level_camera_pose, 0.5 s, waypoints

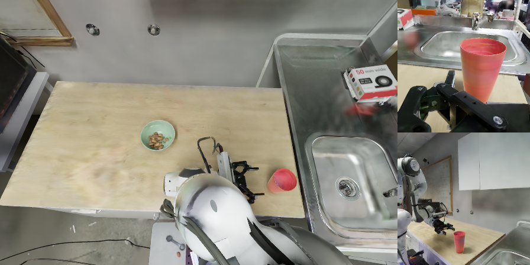R 227 733 172, 98 20 7, 8 0 -100, 88. Camera 855, 0 89 45, 100 0 0
R557683293598520507508500400088

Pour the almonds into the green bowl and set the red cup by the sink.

R557683293598520508508500400088
